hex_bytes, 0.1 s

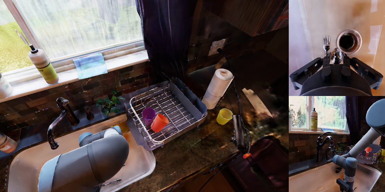R -267 1038 224, -5 100 -1, -37 -1 93, 38. Camera 861, 0 77 63, 100 0 0

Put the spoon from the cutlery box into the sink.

800800800800800800FF6
